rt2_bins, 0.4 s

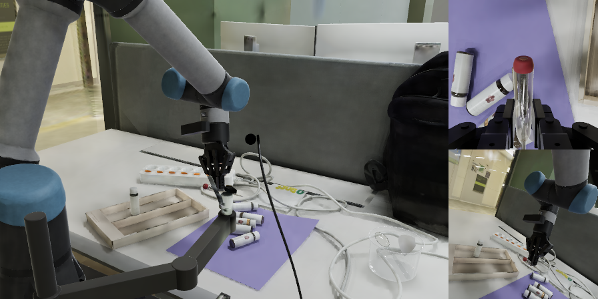R 504 -33 113, -30 -25 -92, 24 91 -33, 13. Camera -352 -606 566, 79 51 -33, 54 -84 0

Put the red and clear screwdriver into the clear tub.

0 153 27 144 149 141 120 254
